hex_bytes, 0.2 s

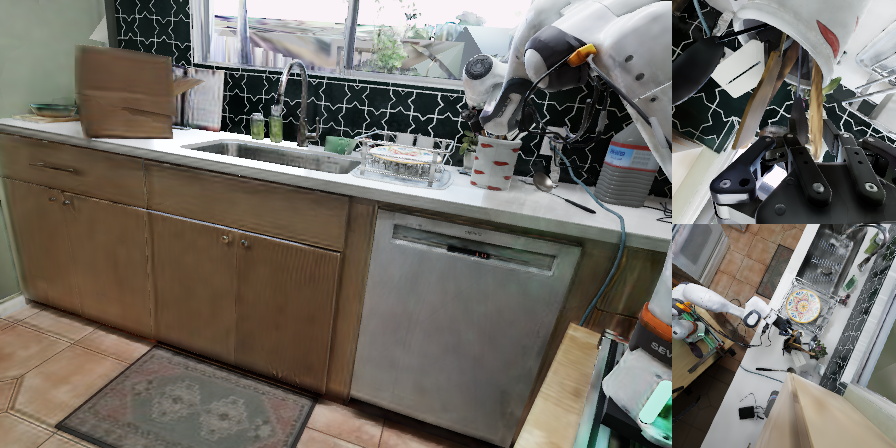R 512 46 1310, 44 39 81, -84 50 22, 35. Camera 286, 3 35 94, 100 -10 0

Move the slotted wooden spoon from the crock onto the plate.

8028018098008008009A5
